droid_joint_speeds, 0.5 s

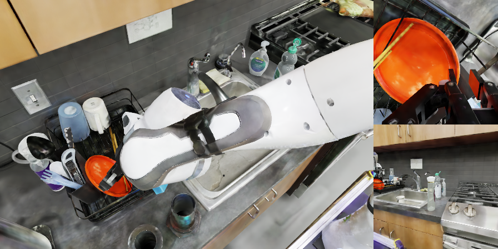R joints 45 15 2 -117 58 163 -35, 489 517 274, 22 60 -77, -55 73 41, 25. Camera 134 514 875, 51 -37 -78, -59 -81 0

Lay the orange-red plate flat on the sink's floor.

[0.00, 0.06, 0.02, 0.04, 0.02, 0.02, -0.01, 1.00]
